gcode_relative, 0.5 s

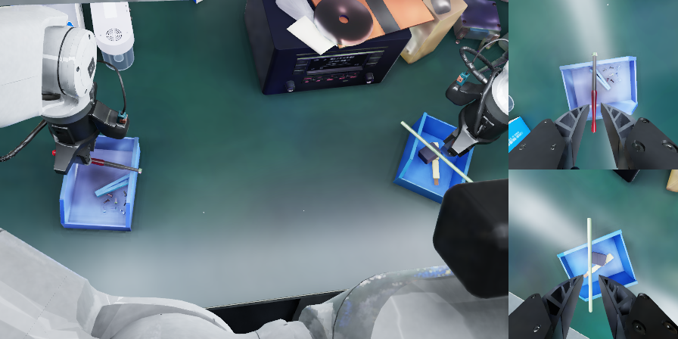R 332 -319 99, 3 4 -100, 60 -80 -1, 25. L 377 317 98, -1 -1 -100, -96 29 0, 28. Camera 22 194 843, 37 -18 -91, -14 -98 13

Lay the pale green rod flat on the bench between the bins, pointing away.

T1 G91 G1 X0.5 Y3.0 Z-1.0 A-1.2 B0.6 C0.1 S24.1
T2 G91 G1 X-0.4 Y0.1 Z0.6 A0.2 B0.0 C0.1 S27.4
